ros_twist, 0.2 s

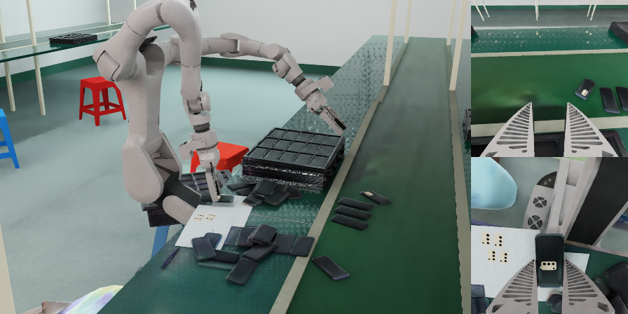R 314 -97 39, 19 3 -98, -22 97 -1, 49. L 675 336 194, 71 -4 -70, -6 -100 0, 60. Camera 953 -1671 799, -32 88 -34, 94 34 0

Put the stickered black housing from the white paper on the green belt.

right_twist: {linear: {x: 0.115, y: -0.027, z: 0.063}, angular: {x: 0.02, y: -0.10, z: -0.10}}
right_gripper: {position: 0.045}
left_twist: {linear: {x: 0.000, y: 0.000, z: 0.000}, angular: {x: 0.00, y: 0.00, z: 0.00}}
left_gripper: {position: 0.060}
